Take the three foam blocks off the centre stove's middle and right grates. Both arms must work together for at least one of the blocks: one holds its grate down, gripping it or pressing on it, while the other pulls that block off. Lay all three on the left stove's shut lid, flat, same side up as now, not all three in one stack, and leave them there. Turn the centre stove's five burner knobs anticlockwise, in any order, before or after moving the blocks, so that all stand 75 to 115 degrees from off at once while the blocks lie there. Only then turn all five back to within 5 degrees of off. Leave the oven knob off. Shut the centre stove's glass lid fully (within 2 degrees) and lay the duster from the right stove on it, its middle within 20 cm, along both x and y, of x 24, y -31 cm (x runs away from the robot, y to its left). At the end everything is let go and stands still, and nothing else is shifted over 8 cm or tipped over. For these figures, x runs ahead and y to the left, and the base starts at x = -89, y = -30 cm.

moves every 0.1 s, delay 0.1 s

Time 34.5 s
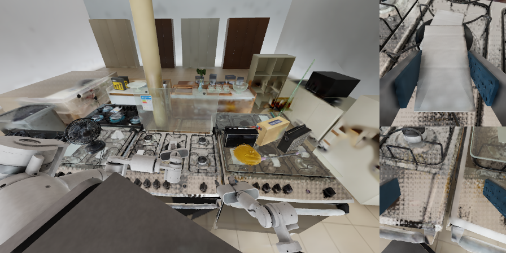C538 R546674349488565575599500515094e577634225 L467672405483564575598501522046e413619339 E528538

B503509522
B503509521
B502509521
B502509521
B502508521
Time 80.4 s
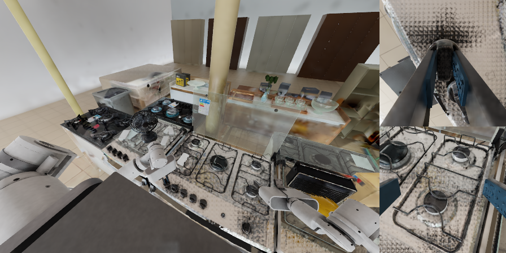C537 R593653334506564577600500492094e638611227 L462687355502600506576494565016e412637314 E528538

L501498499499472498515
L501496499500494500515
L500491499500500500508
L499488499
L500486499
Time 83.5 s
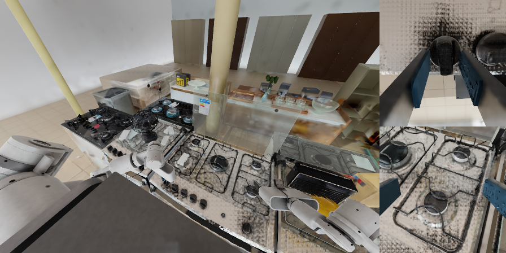C537 R593653334506564577600500492094e638611227 L463684355502600507584502446030e402629327 E528538

L506492496500486498500
L511498494500483499500e519510487
L508500495499490499500e516509489
L508500495499490499500
L510500494499484499500
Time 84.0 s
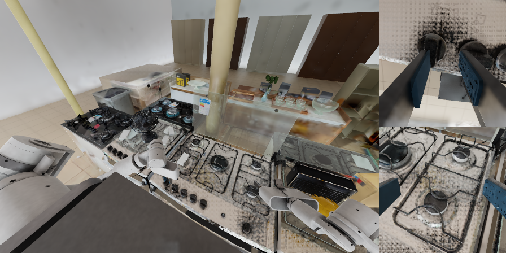C537 R593653334506564577600500492094e638611227 L467681353503600507595499468030e409632324 E528538

L508500495500490499500
L508500495500490499500
L510500494499484499500
L508500495499490499500
L508500496500490499500
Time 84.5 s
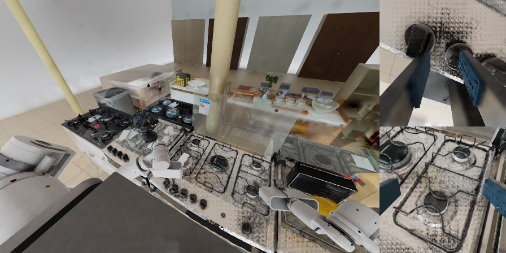C537 R593653334506564577600500492094e638611227 L471681350504600507600497491030e415634320 E528538

L511500494500484499500e519506486
L508500495499490500500e516504488
L508500495499490500500
L510500494500484499500
L508500495500489499500
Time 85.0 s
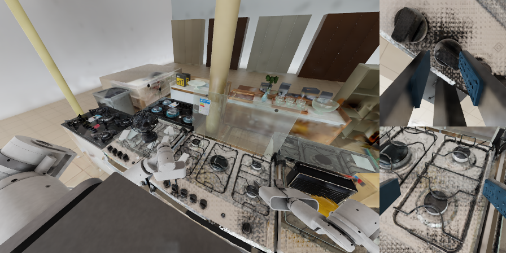C537 R593653334506564577600500492094e638611227 L475681347503600507599496515030e423636315 E528538

L502500498499474498500
L500500500498453496500
L501500499498447496500
L500500499498447496500
L501505499498470498495
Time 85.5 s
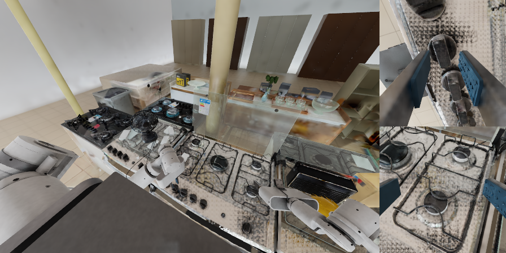C537 R593653334506564577600500492094e638611227 L477681347503600507564492576030e430638306 E528538

L501510499499494500495e493501502
L500510501e487501507
L499509501
L500507500500499500486
L500505500500499500487
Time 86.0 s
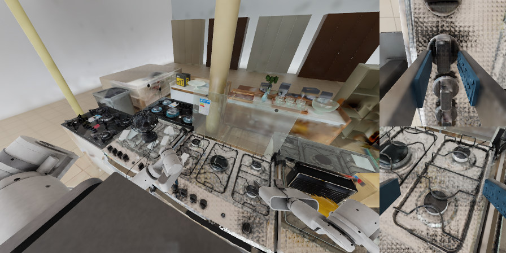C537 R593653334506564577600500492094e638611227 L477685346503600506551493586024e429638305 E528538

L500502500501524501493e484498515
L500500500502548503500e476495527
L498501501502554504500
L499500501502553504500
L499500501502554504500
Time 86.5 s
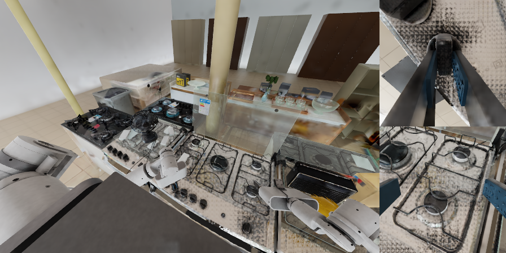C537 R593653334506564577600500492094e638611227 L477687346503600506593495536015e421636313 E528538

L499500501502554504500
L499499502503553504500
L500499501503553503500
L500498501501530502515
L500496501500507501515
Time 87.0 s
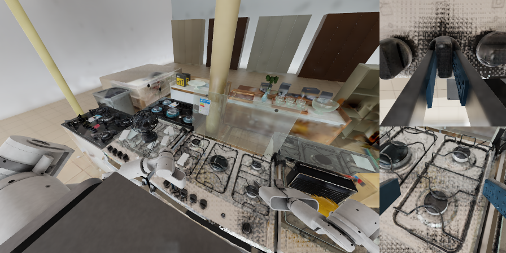C537 R593653334506564577600500492094e638611227 L477687347503600507583502444019e413630326 E528538

L500491500500496500508
L500487499500493499500e507504494
L500486499500492499500e509504493
L499486498499491499500
L500489499499494500500
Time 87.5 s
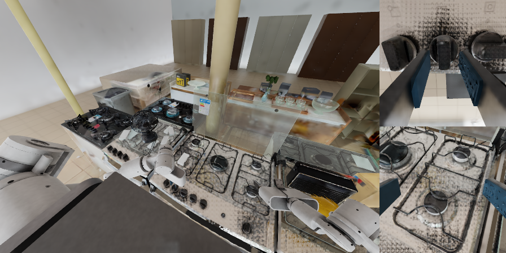C537 R593653334506564577600500492094e638611227 L476681347503600507586501450030e416630326 E528538

L500496500
hold
hold
hold
L505501497500492499500
L511502495500483498500
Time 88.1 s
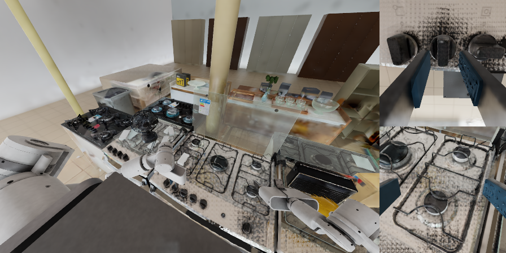C537 R593653334506564577600500492094e638611227 L477679346503600507589501455030e418630326 E528538

L508501496500489499500
L507501496500490499500
L511502494499484499500
L508502496499490500500
L508502496500490499500
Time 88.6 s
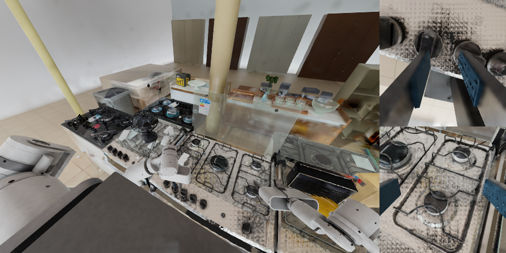C537 R593653334506564577600500492094e638611227 L482680344503600507598498479030e423633321 E528538

L510502495500483499500e515506483
L507501496499489499500e512504487
L508502495499490499500
L511503495500484499500
L508501496500490499500
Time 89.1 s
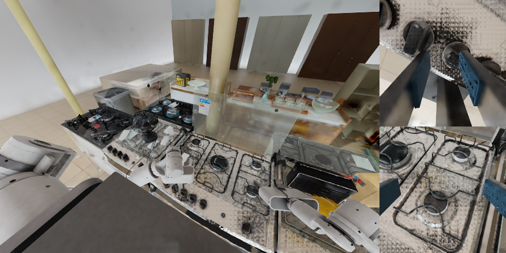C537 R593653334506564577600500492094e638611227 L486681342503600507600497503030e429634316 E528538

L507501496500490499500
L510502495499483499500
L508502496499489499500
L503500499499474498500
L500500500499453497500
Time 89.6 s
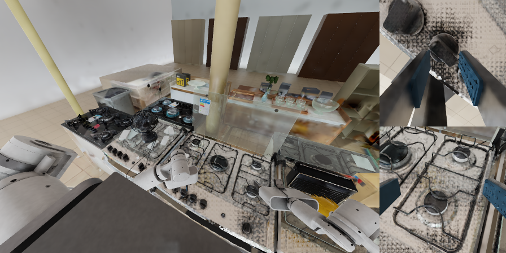C537 R593653334506564577600500492094e638611227 L490682340503600507595495530030e434635310 E528538

L500500498498447496500e510502484
L500500498498447496500e509501488
L500506501499471498495
L501512500499494500495
L501513501
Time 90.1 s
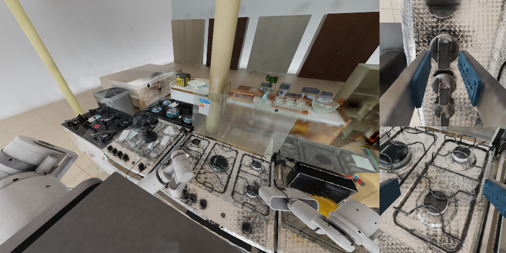C537 R593653334506564577600500492094e638611227 L490683339503600507549493587028e438636304 E528538

L501509501500500500486e489500509
L500506500500500500486e488500512
L499503501501524502493
L500500500502548503500
L499500500502554503500
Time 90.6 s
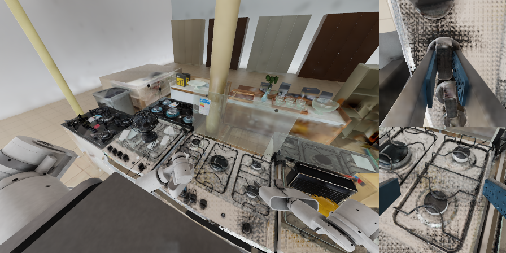C537 R593653334506564577600500492094e638611227 L490687340502600507569494572016e433636309 E528538

L499500500502554504500
L499500501502554504500
L499500501502553504500
L499500501502553504500
L499500501502554504500
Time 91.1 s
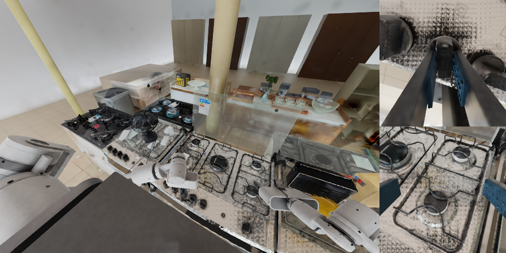C537 R593653334506564577600500492094e638611227 L490687340503600507597499477015e426631323 E528538

L499498501502530502515
L499496501501506500515
L500491500500494500508
L500487499499489499500
L500486499499489499500
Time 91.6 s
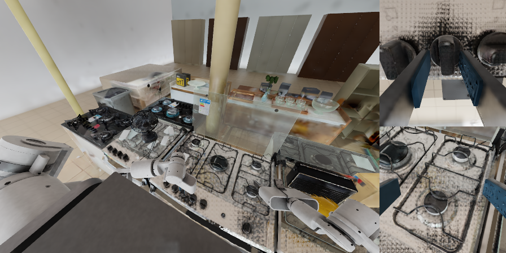C537 R593653334506564577600500492094e638611227 L490685340503600507585502448030e425627329 E528538

L505493497500486499500
L511498494500483499500
L508500495499490499500
L507500496499490499500
L510500494500484499500
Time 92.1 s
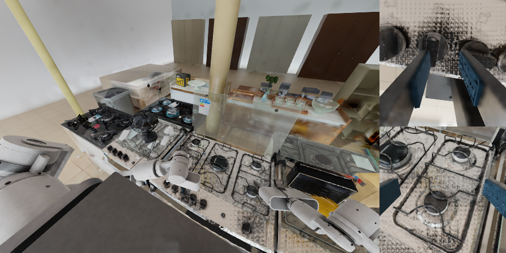C537 R593653334506564577600500492094e638611227 L493682338503600507595499470030e430628326 E528538

L508499495500490499500
L508500496499490499500
L510500494499484499500
L508499495500490499500e510503489
L508500496500490499500
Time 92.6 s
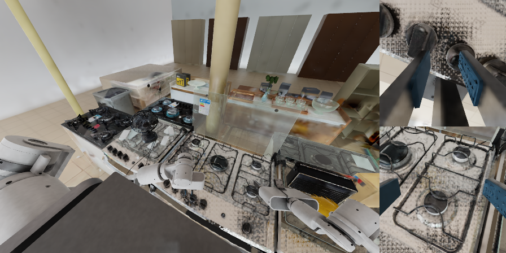C537 R593653334506564577600500492094e638611227 L498682335503600508600497494030e435630321 E528538

L510500494499484499500
L507500495499490500500
L508500495500490499500
L511500494500485499500
L508500495499490499500e506497502
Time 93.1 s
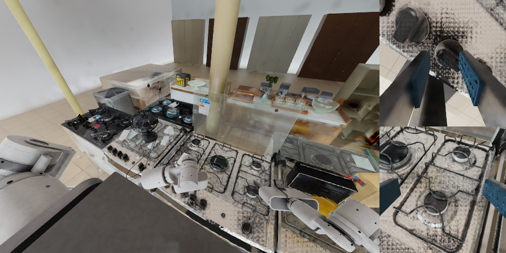C537 R593653334506564577600500492094e638611227 L502682333503600508598496517030e440631316 E528538

L502500499499474498500e503500497
L499499501499453497500
L500500499498447496500
L500500499497447496500
L501505499498470498495e501501496
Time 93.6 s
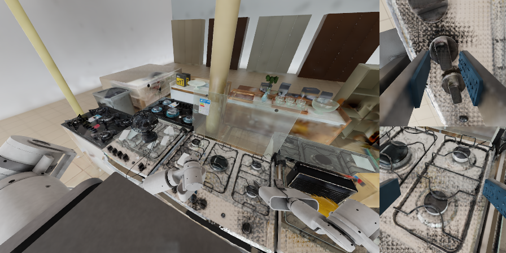C537 R593653334506564577600500492094e638611227 L503682332503600507562492578030e443632310 E528538

L501510499500494500495e493499509
L499511502
L500509501
L500507500500500500486
L500505500500500500487
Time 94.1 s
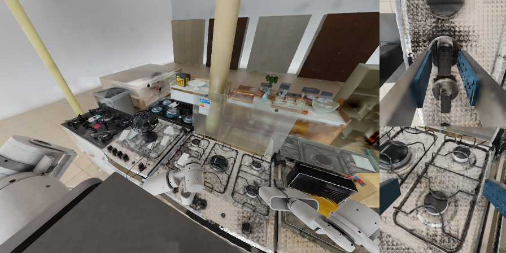C537 R593653334506564577600500492094e638611227 L503686332503600507549493587024e442632310 E528538

L500502500501523502493e491495520
L500500500502547503500e487490533
L499500501502554504500
L499501501502554504500
L499500501502554504500
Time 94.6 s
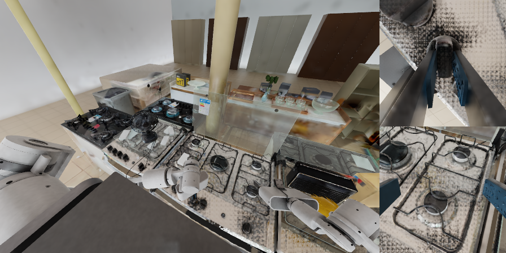C537 R593653334506564577600500492094e638611227 L504687332503600508593494538015e438629320 E528538

L499500501502553504500
L499500501502553504500
L500500501502554504500
L500498501501530502515
L499496501501506500515
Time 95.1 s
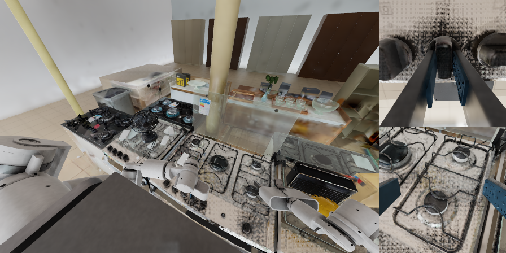C537 R593653334506564577600500492094e638611227 L504687333503600507584501445019e436622332 E528538

L499491500500496500508
L500487499500493500500
L500486499500492499500
L500486499499492499500
L500489500499494500500
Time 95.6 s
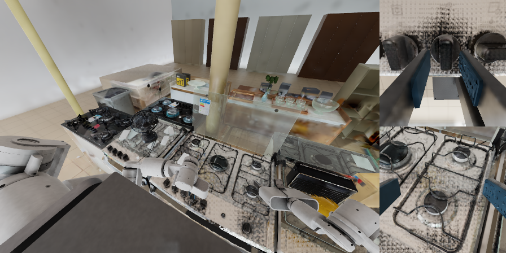C537 R593653334506564577600500492094e638611227 L503682333503600508587501451030e436621333 E528538

L500495500
hold
hold
hold
L505501497500492499500
L510502495500485499500
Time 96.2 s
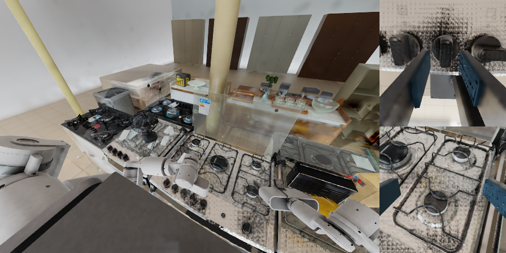C537 R593653334506564577600500492094e638611227 L503680332503600508590501457030e438621333 E528538

L508501495500490499500
L508501495500490499500
L511502494499485499500
L509501495499489499500
L508501495499489499500
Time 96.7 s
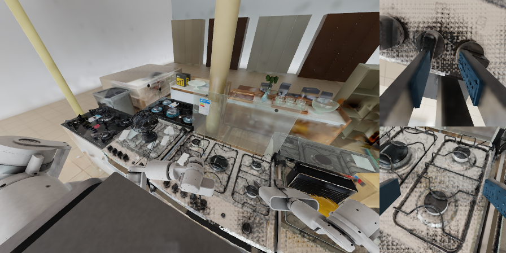C537 R593653334506564577600500492094e638611227 L508681329503600508598499479030e442622328 E528538

L511501494499485499500
L508501495500490499500
L508501495500490499500
L511502494499485499500e511497496
L508501495499490500500e508495501
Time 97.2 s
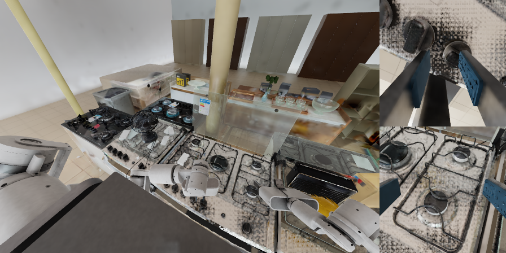C537 R593653334506564577600500492094e638611227 L513681327503600508600497503030e447623324 E528538

L508501496500490500500
L511501495500485499500
L509501495500490499500
L503500498499473498500
L500500500498452496500e502505489
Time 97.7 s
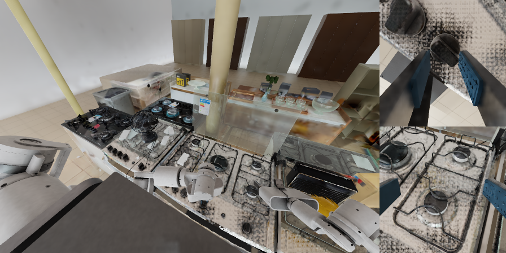C537 R593653334506564577600500492094e638611227 L517682325502600508595495530030e451622321 E528538

L500500499498447496500e502506487
L500500500498448496500
L501506499499471498495
L501512499499494500495
L500514501
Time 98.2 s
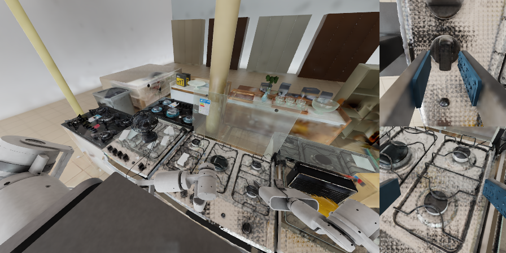C537 R593653334506564577600500492094e638611227 L517684324502600507548493587028e452626314 E528538

L500509501500500500486e499505491
L500505500500500500486e500504491
L500502499501524501493
L500501499502548503500
L500501500502554504500
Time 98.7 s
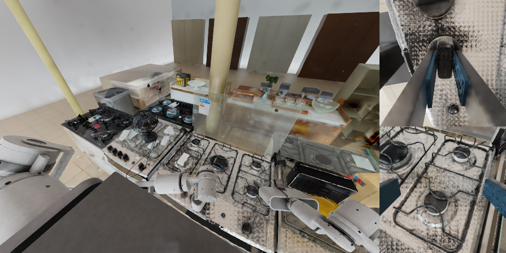C537 R593653334506564577600500492094e638611227 L517687325503600507569493572016e451626315 E528538

L500500501502554504500
L499500501502553504500e497482530
L499500501502553504500e498481529
L500499501502554504500
L500499501502553504500
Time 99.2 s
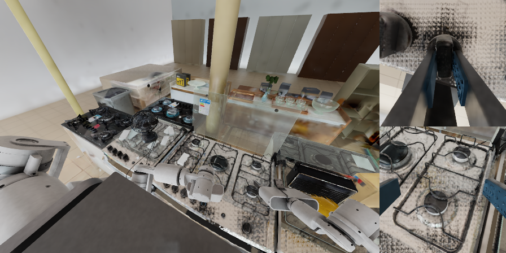C537 R593653334506564577600500492094e638611227 L517688325502600507597499476015e449619328 E528538

L500498501502529502515
L501496501501506500515
L500491500500500500508
L499487499
L499486499
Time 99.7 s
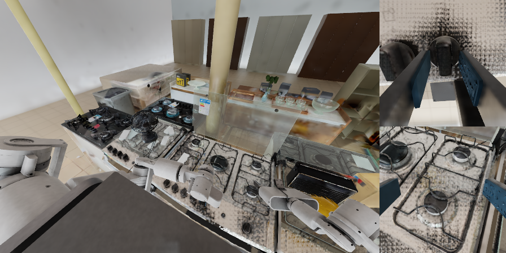C537 R593653334506564577600500492094e638611227 L517685326503600508582503443030e450614333 E528538

L500486499
L500486499
L500486499500499500500
L499486499e502491507
L499486499e502490508
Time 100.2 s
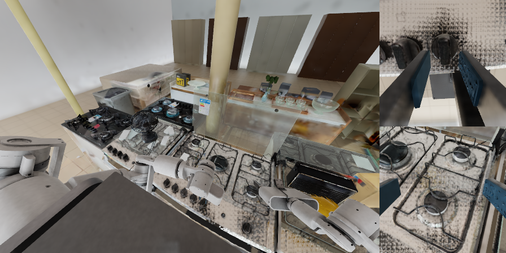C537 R593653334506564577600500492094e638611227 L517678325503600508583502444030e451612334 E528538

L500492499
L500498499
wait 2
B498500506
B495500512
B492499517
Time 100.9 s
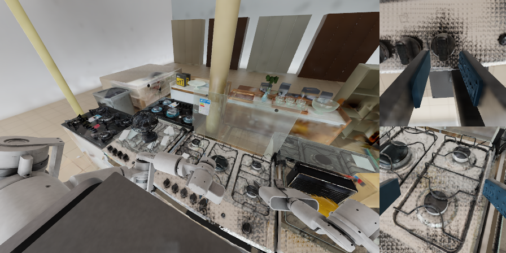C537 R593653334506564577600500492094e638611227 L517675325503600508583502444030e451610335 E528538

B490499519
B489499520
B488499521
B488499521
B488499521
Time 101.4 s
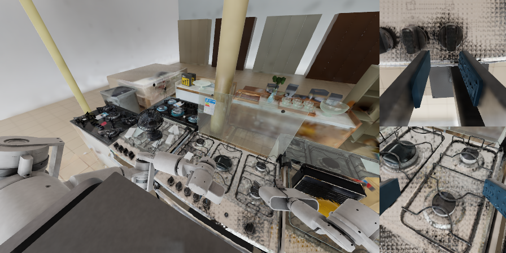C537 R592655335505564577600500493094e639613228 L517676324503600508584502445030e451612335 E528538

B488499521
B489499521
B489499521
B489499521
B488499521
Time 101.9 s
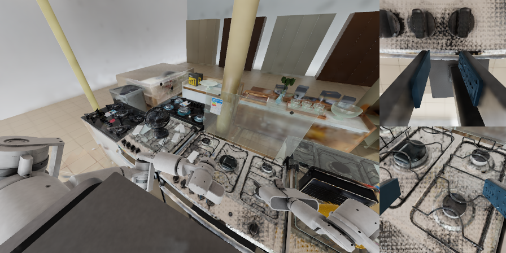C537 R587652336505564577600500493094e634610230 L512674326503600508583502445030e446609337 E528538

B488499521
B488499521
B488499521
B489499521
B489499521
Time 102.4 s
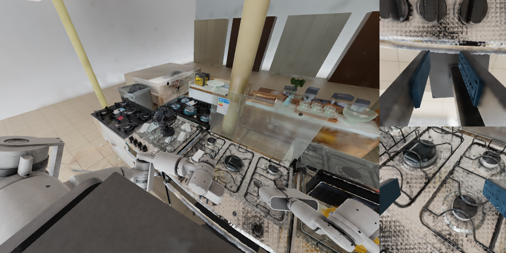C537 R591656329505564577600500493094e637614222 L516677319503600508583502445030e450613330 E528538

B489499521
B488499521
B488499521
B488499521
B488499521
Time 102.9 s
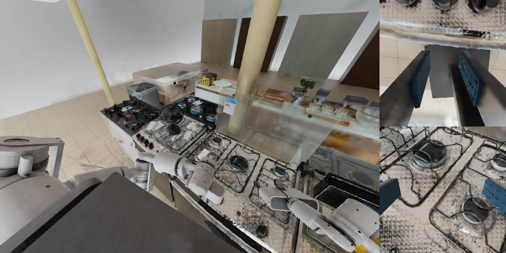C537 R591651334506564577600500492094e636608227 L515672325503600508583502444030e450607336 E528538

B489499521
B488498521
B489498521
B488499521
B488499521
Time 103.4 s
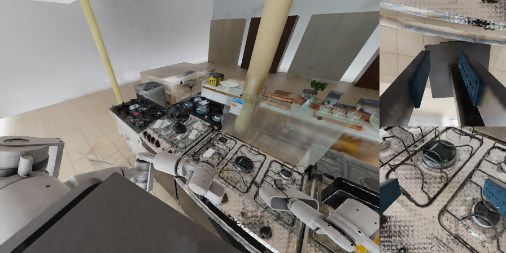C537 R591654334505564577600500493094e637611227 L515675324503600508583502445030e450610335 E528538

B488499521
B488499521
B490499521
B492499522
B494500521
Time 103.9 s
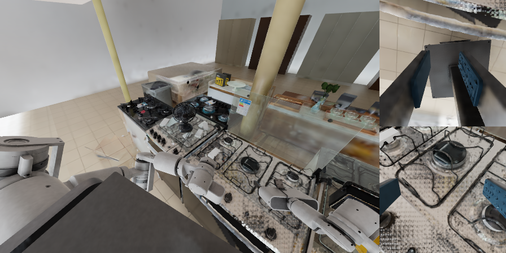C537 R592652335505564577600500493094e639610228 L517674325503600508584502445030e451609335 E528538

B495500521
B495500521
B495499521
B495499521
B495499521
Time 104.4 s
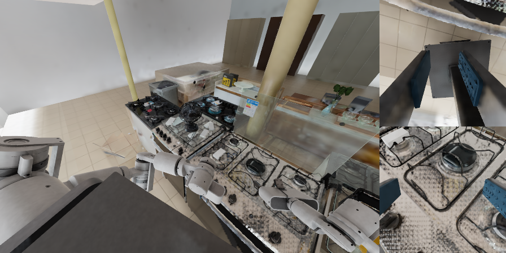C537 R594652332505564577600500493094e640609225 L519673323503600508583502445030e453608333 E528538

B494500521
B494500521
B494500521
B495499522
B495499521
